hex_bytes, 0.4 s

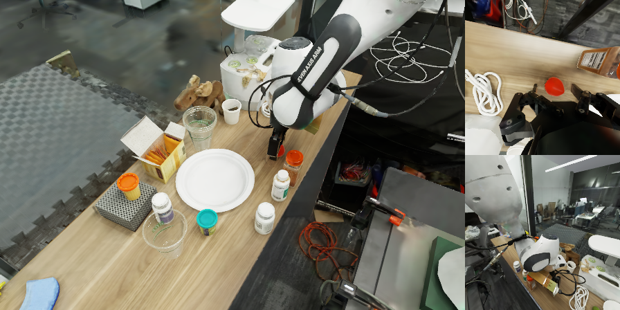R 134 699 634, 0 100 -1, -36 -1 -93, 80. Camera 723, 0 75 66, 100 0 0

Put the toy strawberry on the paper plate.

8008008008057FE7FDBBB
